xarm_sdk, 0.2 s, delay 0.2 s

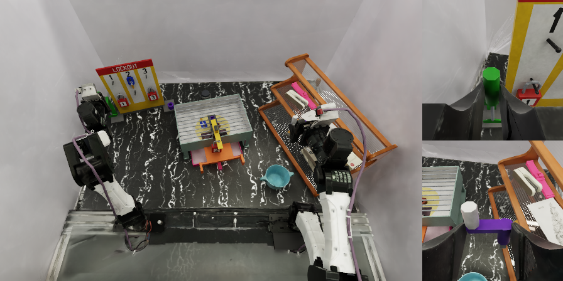R 269 -286 303, 97 18 -16, 18 -98 -1, 57. L 486 504 197, 97 25 -1, 25 -97 1, 18. Camera -192 2 962, 51 2 -86, 1 -100 -2
right.set_servo_cartesian([269.3, -286.5, 302.6, -177.2, -80.9, 7.6])
right.set_gripper_position(528)
left.set_servo_cartesian([486.0, 504.1, 197.3, 137.1, -89.3, 57.4])
left.set_gripper_position(166)

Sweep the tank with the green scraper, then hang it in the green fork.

right.set_servo_cartesian([269.2, -286.3, 302.4, -177.1, -80.8, 7.6])
right.set_gripper_position(150)
left.set_servo_cartesian([498.6, 507.1, 201.6, 16.5, -89.3, 177.8])
left.set_gripper_position(0)
